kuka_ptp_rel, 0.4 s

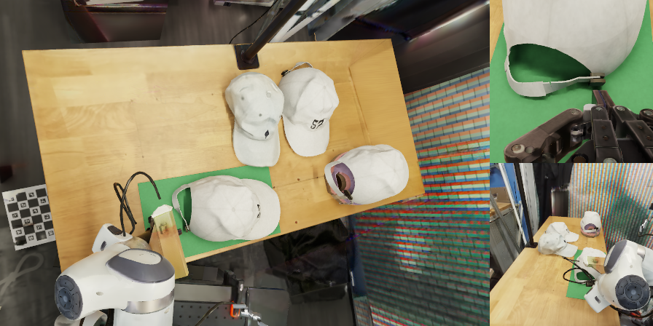R joints 11 9 28 -152 -63 129 -21, 341 127 41, 30 -58 -76, -90 -44 -3, 0. Camera 383 292 886, 19 -35 -92, 15 -91 38

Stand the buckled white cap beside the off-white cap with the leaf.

PTP_REL {A1 0.09, A2 0.19, A3 -0.22, A4 0.02, A5 -0.12, A6 0.00, A7 -0.06}
GRIP(0.1)
